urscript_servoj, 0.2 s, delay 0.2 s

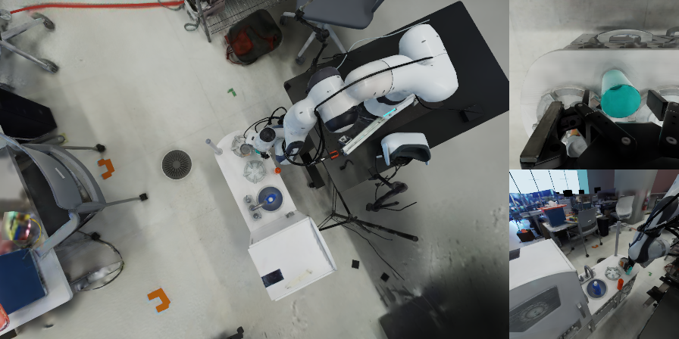R joints -3 79 -1 -93 15 178 -21, 564 -51 58, 9 0 -100, -4 100 0, 76. Camera 683 155 1511, -3 -8 -100, -92 40 0
servoj([-0.0534, 1.3856, -0.0094, -1.6247, 0.2545, 3.1144, -0.3589])
rq_move(34)

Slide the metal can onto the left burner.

servoj([-0.0835, 1.2604, -0.0294, -1.6589, 0.2489, 3.0155, -0.3859])
rq_move(33)
